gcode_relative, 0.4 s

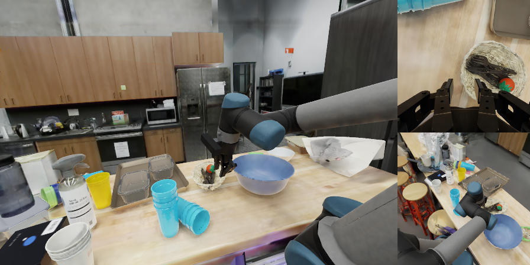R 359 -134 131, 26 -25 -93, 67 -65 36, 33. Camera 236 423 435, 32 -91 -25, -95 -32 -7

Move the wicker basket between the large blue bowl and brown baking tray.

G91 G1 X-0.4 Y0.1 Z0.6 A0.0 B0.0 C0.0 S33.1
